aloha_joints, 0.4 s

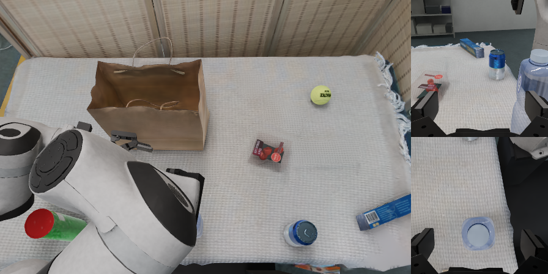R joints 16 -30 39 -140 8 98 99, 201 21 302, -5 -33 -94, -99 16 0, 85. L joints 116 29 -96 -155 -42 110 94, 320 129 233, -15 -95 -26, -99 16 0, 85. Camera 134 -19 866, 39 1 -92, 1 -100 -1
[2.024, 0.504, -1.682, -2.703, -0.725, 1.921, 1.634, 1.00, 0.271, -0.530, 0.673, -2.443, 0.132, 1.714, 1.733, 1.00]

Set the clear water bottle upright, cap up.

done
